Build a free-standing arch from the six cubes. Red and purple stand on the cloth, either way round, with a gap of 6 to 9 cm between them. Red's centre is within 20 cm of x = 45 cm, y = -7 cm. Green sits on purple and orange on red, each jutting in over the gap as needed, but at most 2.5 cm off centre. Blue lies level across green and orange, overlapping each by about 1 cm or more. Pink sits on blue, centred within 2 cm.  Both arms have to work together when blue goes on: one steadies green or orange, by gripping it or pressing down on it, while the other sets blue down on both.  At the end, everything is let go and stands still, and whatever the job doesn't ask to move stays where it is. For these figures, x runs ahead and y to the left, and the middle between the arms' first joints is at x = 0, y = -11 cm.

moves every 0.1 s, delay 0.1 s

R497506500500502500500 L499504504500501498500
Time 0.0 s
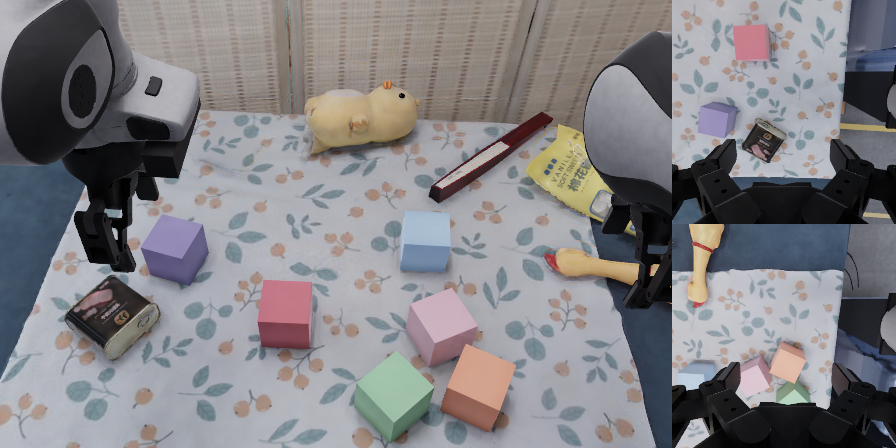C550 R573629344500600500497500400085e568545225 L450627352499600503495503400085e442545232

R494512500500504500500 L497509509500502496500
R489521500500505500500 L495517517499503495500
R487526501500505500500 L494522521499503495500
R486528501500505500500 L495522523499502495500
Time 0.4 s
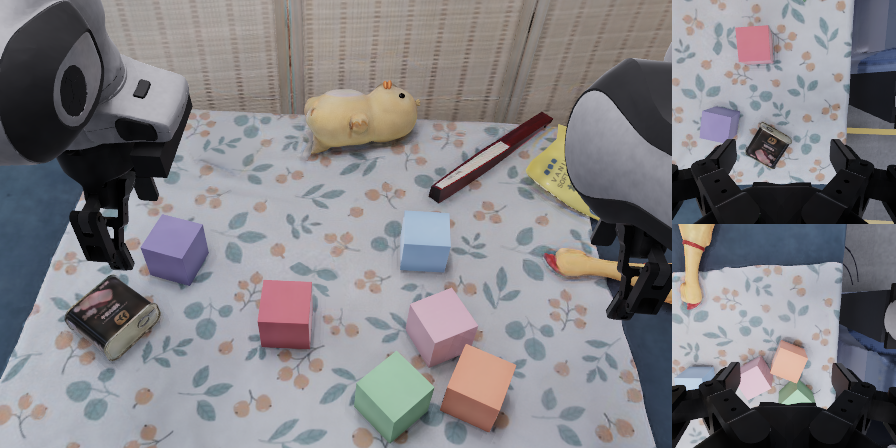C550 R570635343500600500491500400085e567545226 L449632357504600502492503400085e442543237

R486527501500505500500 L494521523499502495500
R485527500500505500500 L494521522499503495500
R485527500500505500500 L495521523499503495500
R486527501500505500500 L495521523499503495500
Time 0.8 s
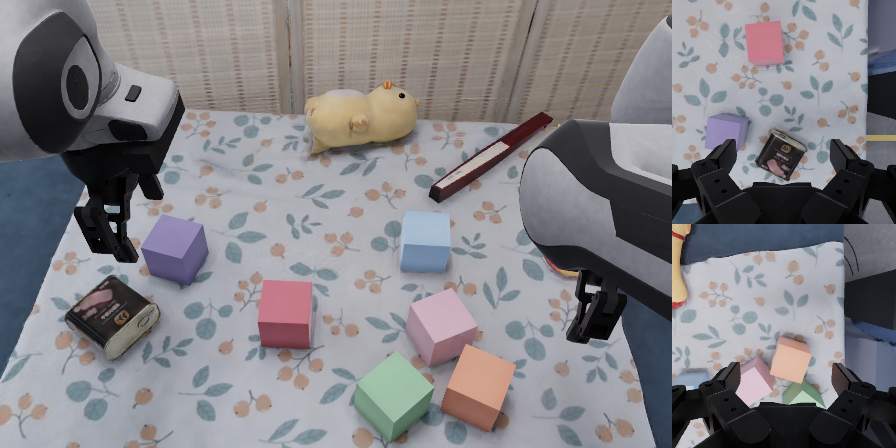C550 R564646343500600500483500401085e567543231 L446641366511599500489502401085e441539252

R486527501501505500500 L494521523499503495500
R486527501501505500500 L494522523499502495500
R485527500500505500500 L494522523500502495500
R486527501500505500500 L494521523500503495500
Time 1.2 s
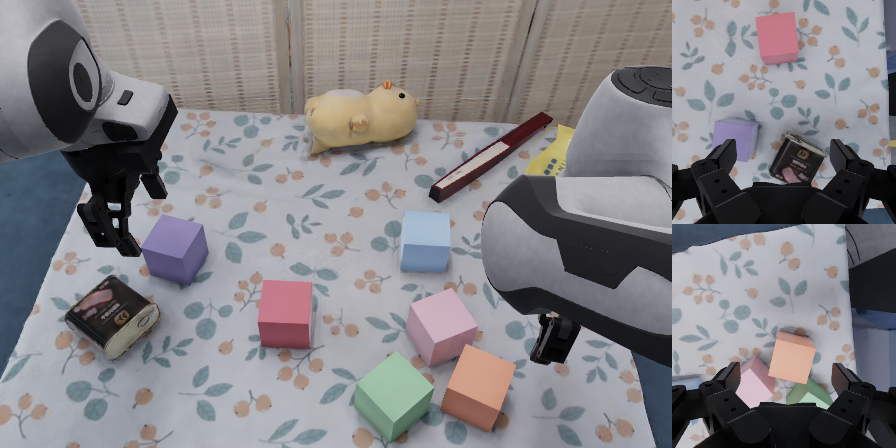C550 R559657343500600500476500403085e566541237 L443651375517598499485501401085e441537268

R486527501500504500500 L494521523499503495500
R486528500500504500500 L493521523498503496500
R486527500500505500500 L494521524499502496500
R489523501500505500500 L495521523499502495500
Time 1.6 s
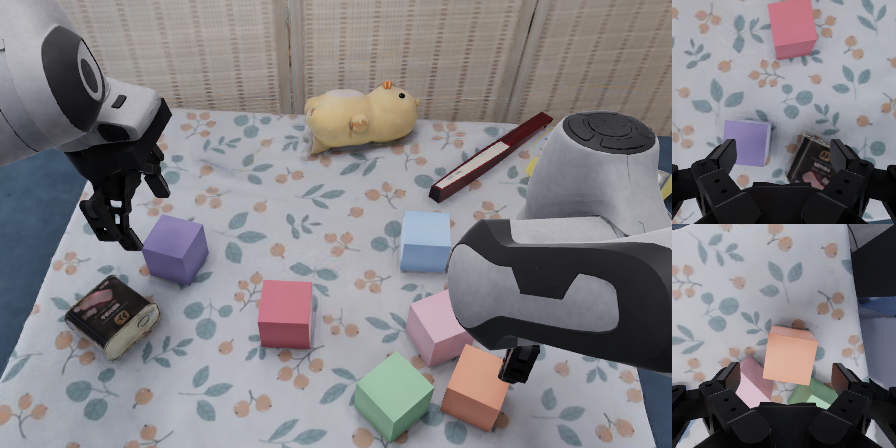C550 R553668343500600500469500405085e565538247 L441660384523597496481500402085e442539284

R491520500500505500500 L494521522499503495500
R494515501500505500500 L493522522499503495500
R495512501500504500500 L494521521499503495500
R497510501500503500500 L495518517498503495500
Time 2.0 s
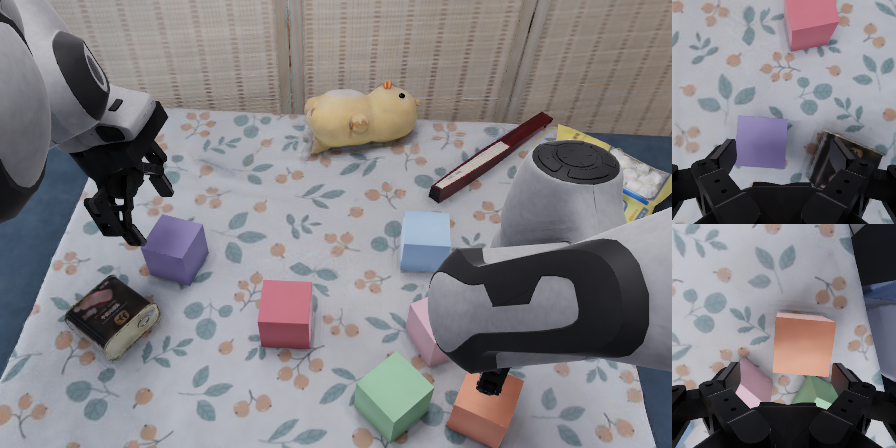C550 R550676343500600499462499407085e564537256 L438669392529595494478501403085e443543299

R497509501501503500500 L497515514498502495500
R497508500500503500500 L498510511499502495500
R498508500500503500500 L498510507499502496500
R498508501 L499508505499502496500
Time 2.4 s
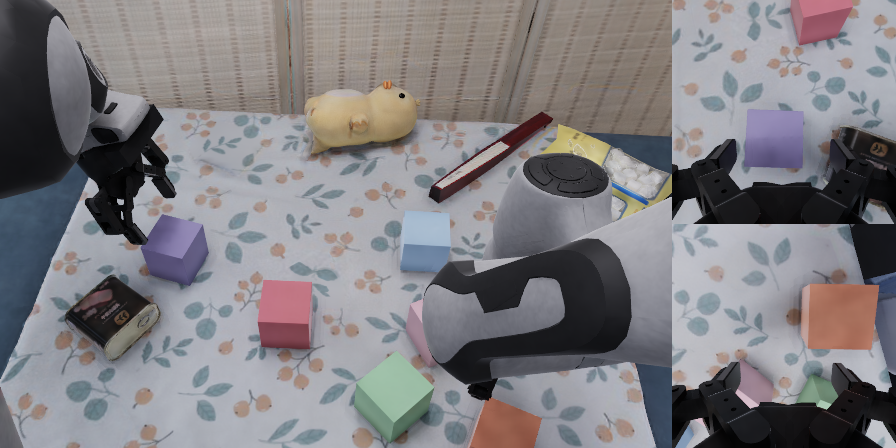C550 R549679343500600500458500409085e564537260 L437675397535593490474500403085e443548309

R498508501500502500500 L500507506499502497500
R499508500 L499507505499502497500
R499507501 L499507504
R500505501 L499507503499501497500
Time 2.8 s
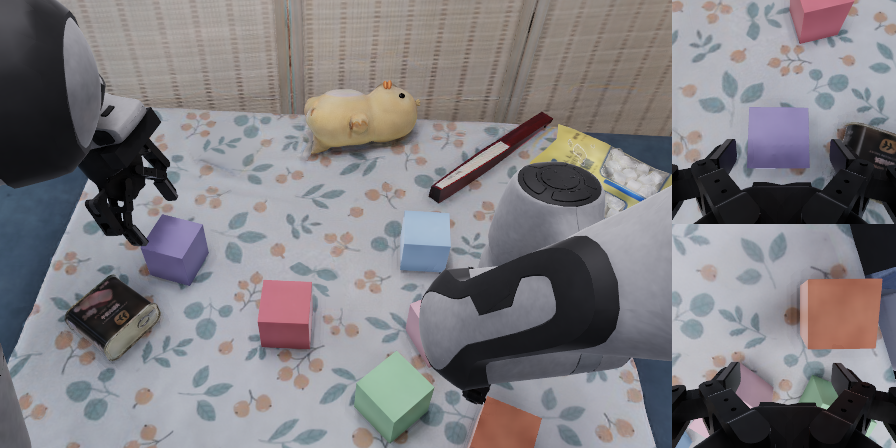C550 R548682343500600499456499410085e563537263 L436678399538592488472499404085e442551314

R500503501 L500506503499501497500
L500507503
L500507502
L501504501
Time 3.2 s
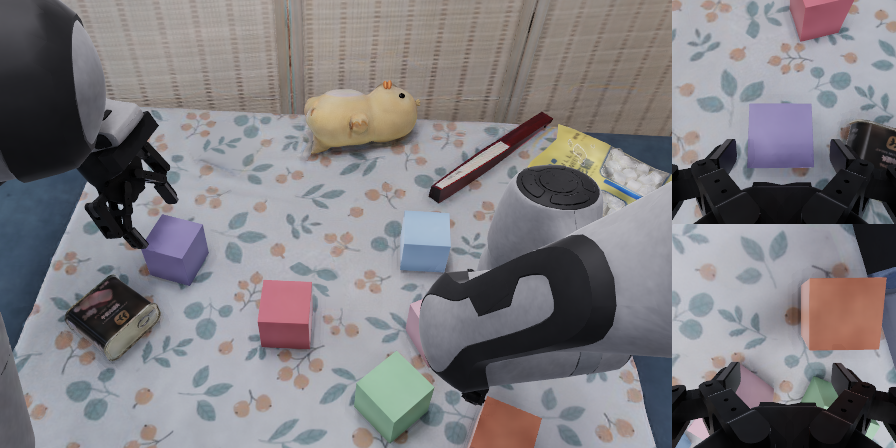C550 R548683343500600499456499410085e563537265 L436681400540590487471499404085e441553316

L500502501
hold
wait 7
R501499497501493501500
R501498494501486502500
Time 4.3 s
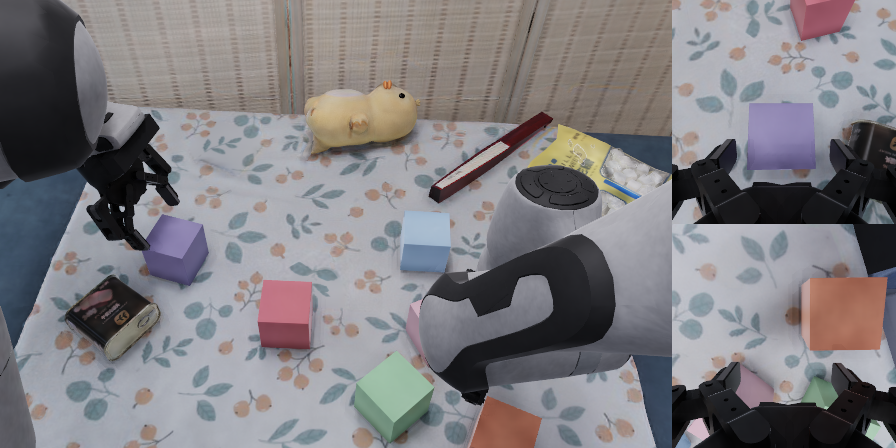C550 R548683343500600500458500409085e564537265 L436682400541590487471499404085e441554317

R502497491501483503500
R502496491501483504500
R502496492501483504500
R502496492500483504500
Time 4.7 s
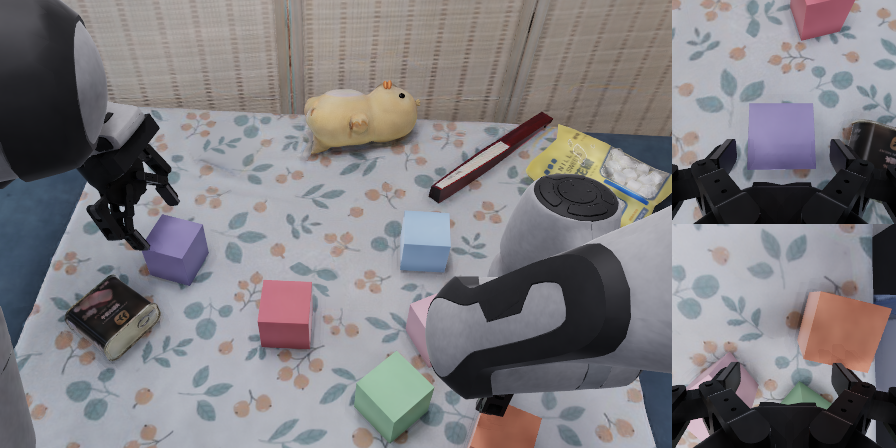C550 R549682340496600501482500402085e565537261 L436682400541590487471499404085e441554317

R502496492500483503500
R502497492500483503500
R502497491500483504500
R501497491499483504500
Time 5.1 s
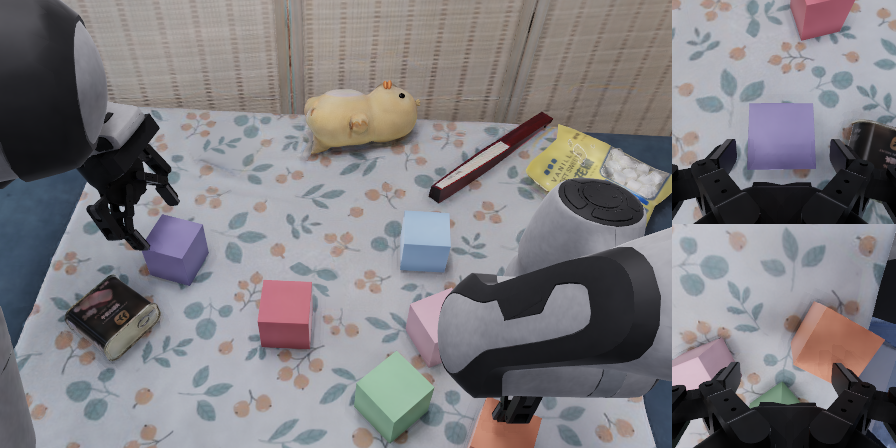C550 R550681338493600500508500400085e567537257 L436682400541590487471499404085e441554317

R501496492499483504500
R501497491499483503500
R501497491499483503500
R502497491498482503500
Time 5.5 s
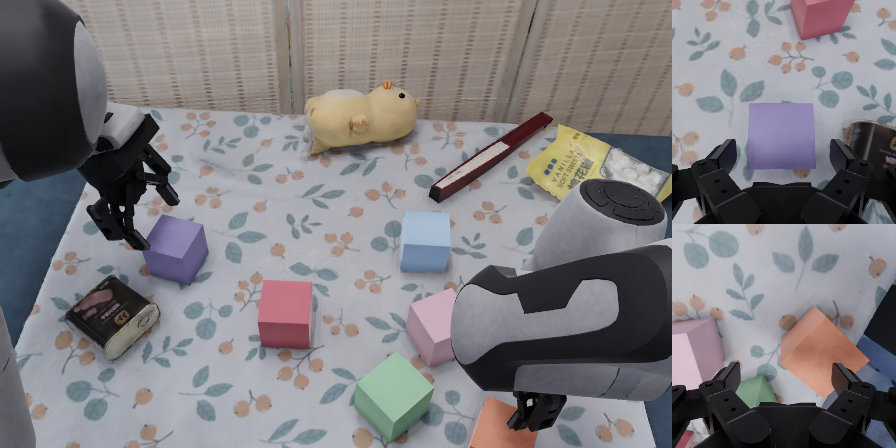C550 R551680334489599496533500406085e570537255 L436682400541590487471499404085e441554317

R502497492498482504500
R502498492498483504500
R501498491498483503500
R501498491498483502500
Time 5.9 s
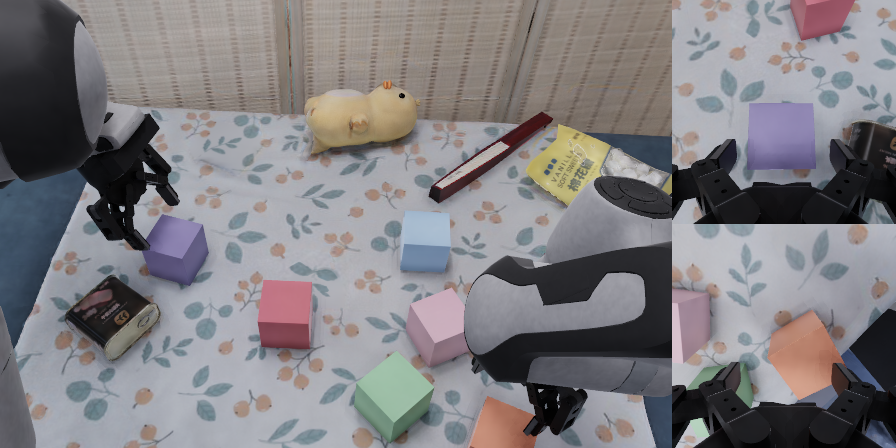C550 R552680331487599490557500418085e572537254 L436682400541590487471499404085e441554317

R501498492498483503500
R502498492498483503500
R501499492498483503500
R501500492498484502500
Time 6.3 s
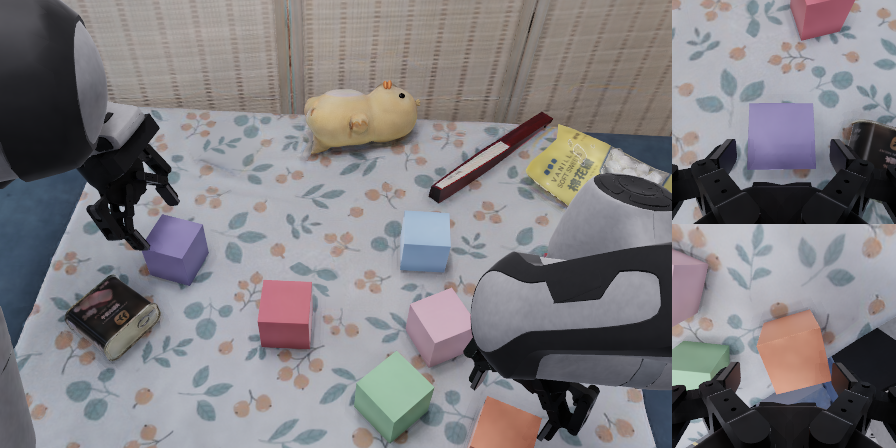C550 R553680328487598484576500435085e574537254 L436682400541590487471499404085e441554317

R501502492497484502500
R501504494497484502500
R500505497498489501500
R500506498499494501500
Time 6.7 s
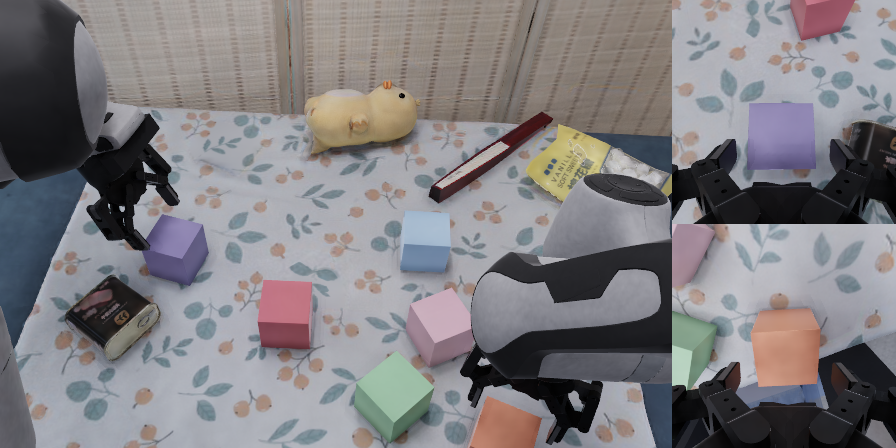C550 R554681326490597479589499454085e574537255 L436682400541590487471499404085e441554317

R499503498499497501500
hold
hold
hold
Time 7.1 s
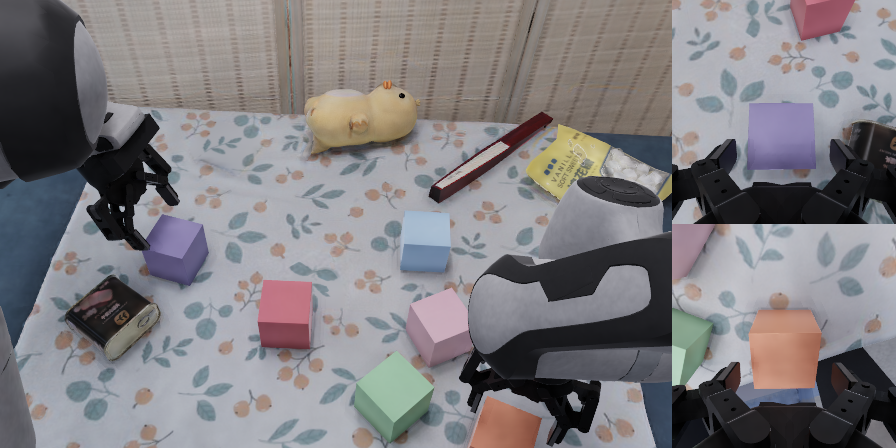C550 R554682325490597477591499458085e574537258 L436682400541590487471499404085e441554317

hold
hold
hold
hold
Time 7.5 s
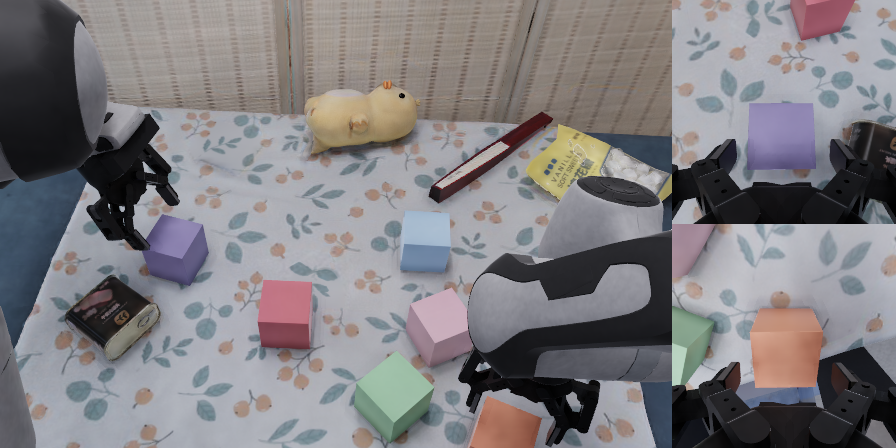C550 R554682325490597477591500458085e574537258 L436682400541590487471499404085e441554317

R500506500 L502503501
R500511500 L503507501
R501516500 L503510501
R500515501 L502511501
R500511501 L502509500
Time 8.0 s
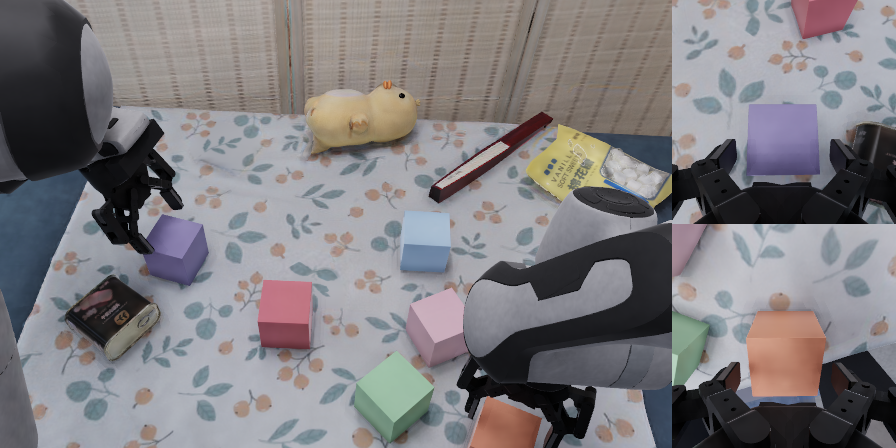C550 R554686325490597477591500458085e573537263 L437685400541590486471499404085e441555319

R500509501 L502509500
R500508501 L501509500
R500509501 L501509500
R500509501 L501508500
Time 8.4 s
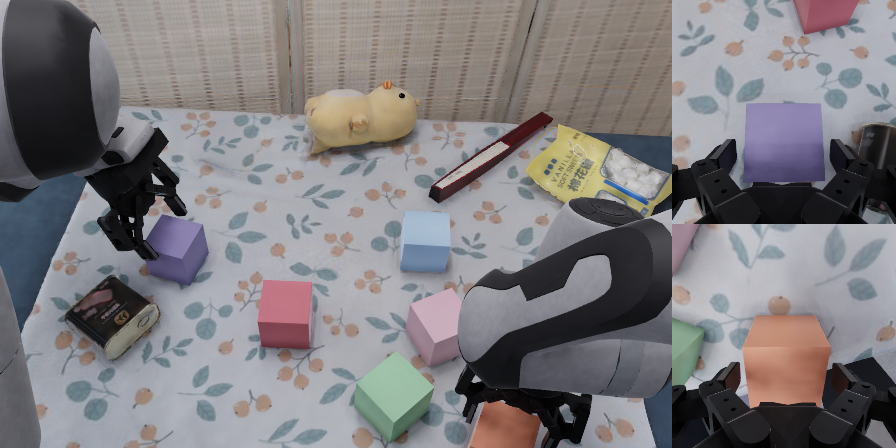C550 R554690325490597477591500458085e571537268 L438688400541590486471499404085e442556320

R500508501 L501507500
R500508501 L501507500
R500508500 L501507499
R500506500 L501507499
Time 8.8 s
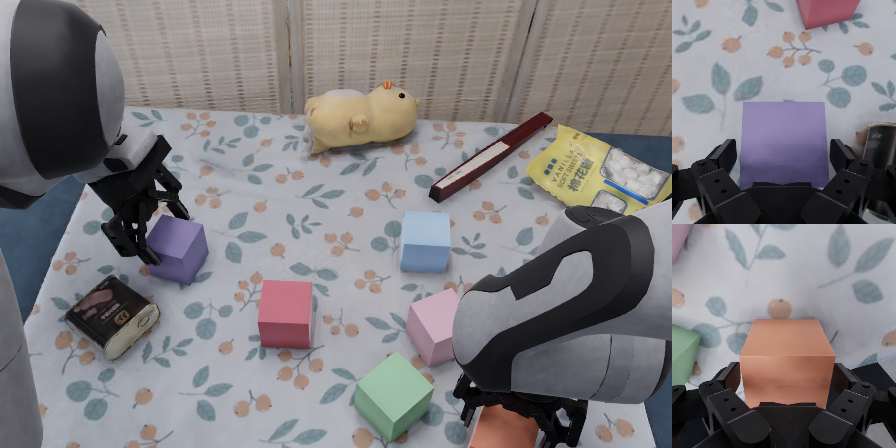C550 R554693325490597477591500458085e570538272 L439691400541590486471499404085e442558322

R500502501 L501507500
L500505500
hold
hold
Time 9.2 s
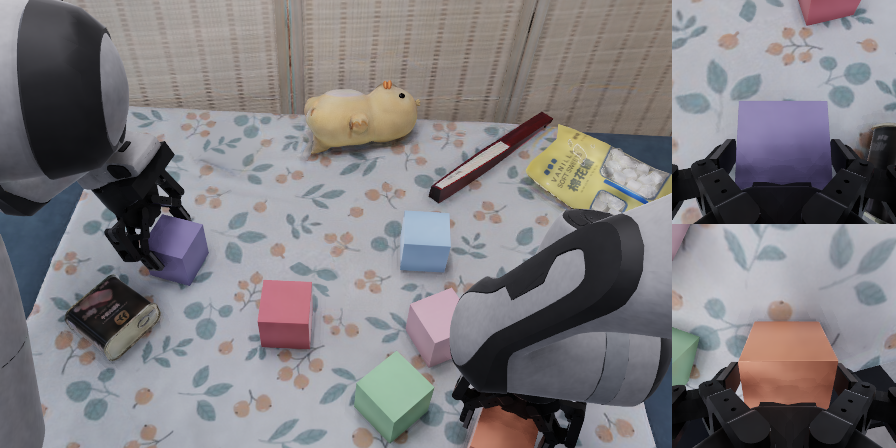C550 R554694325490597477591500458085e569538273 L439694400541590486471499404085e442559323

hold
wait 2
R501500500501500500460 L500499500500500499460
R501500500501500500460 L500499500500500499460
R500500500500500500460 L500499499500500500460
